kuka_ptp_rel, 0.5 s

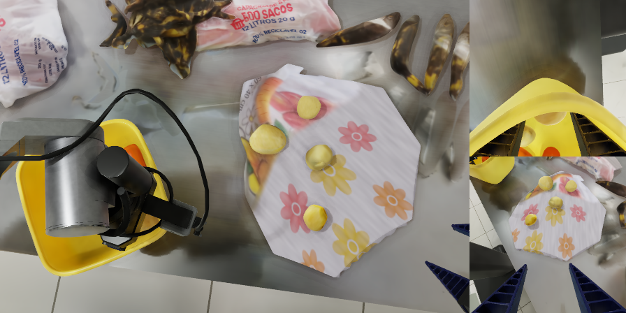R joints 52 -85 -69 -126 -128 65 -135, 285 -293 173, 35 57 -74, 85 -53 0, 61. L joints 76 148 84 -126 99 62 115, 286 142 28, -3 -13 -99, -98 18 1, 61. Camera 207 -21 838, 24 3 -97, 13 -99 0

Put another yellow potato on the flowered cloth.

R: GRIP(62.3)
L: PTP_REL {A1 -1.47, A2 -1.34, A3 0.91, A4 -0.24, A5 2.32, A6 1.43, A7 1.07}
L: GRIP(37.1)
